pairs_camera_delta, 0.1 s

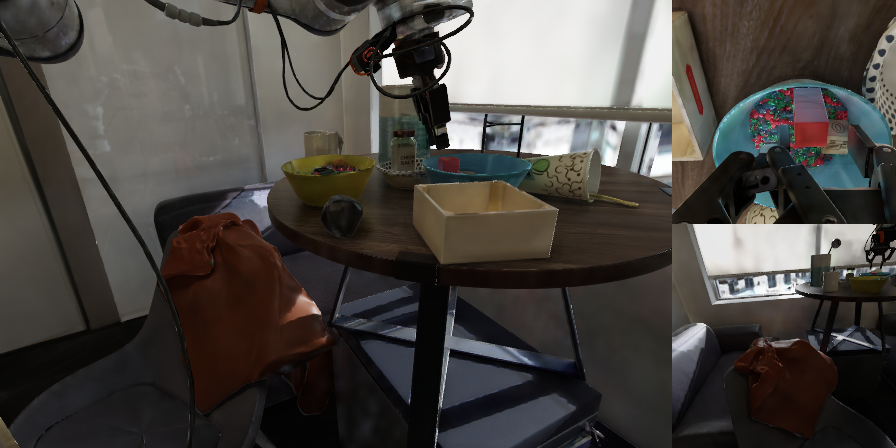R 174 -141 621, 31 89 33, -1 -34 94, 47. Camera 209, -5 -93 -36

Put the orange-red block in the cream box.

position x=+10 y=+18 z=+7 rotation rx=+0.9 ry=-1.7 rz=+0.5 grip=+1
